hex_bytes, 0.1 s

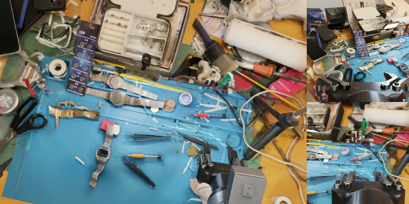R 132 664 54, 8 83 56, 99 0 -15, 41. L -322 646 63, 49 57 66, 81 0 -59, 103. Camera 770, 0 98 22, 100 0 0

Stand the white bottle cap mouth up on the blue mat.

8607768638007AB7F89D4800800800800800800000
